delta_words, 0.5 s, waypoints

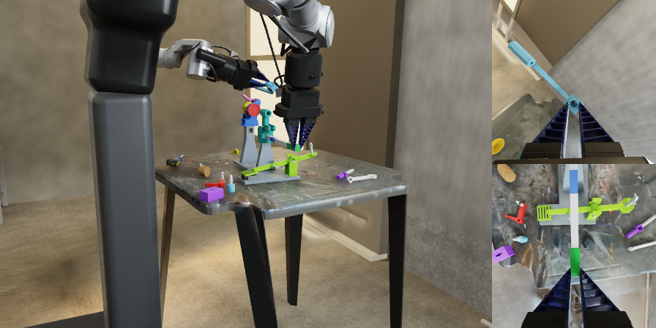R 129 204 1127, -8 96 25, 93 -2 36, 16. L 70 65 1644, 79 26 55, 53 -74 -42, 20. Camera 325, 0 22 98, 100 0 0

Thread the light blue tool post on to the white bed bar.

R right 0 close 16 L left 34 up 70 near 61 tipaway 19 cw 11 tipright 3 close 20
